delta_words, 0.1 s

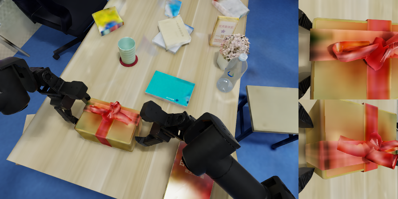R -31 680 233, -63 74 21, 32 0 95, 71. L -247 684 296, 34 93 -11, -29 -1 -96, 71. Camera 750, 0 89 46, 100 0 0

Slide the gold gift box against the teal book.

R left 2 up 1 near 1 tipaway 0 close 1 L right 14 up 3 near 2 cw 1 tipright 1 close 1
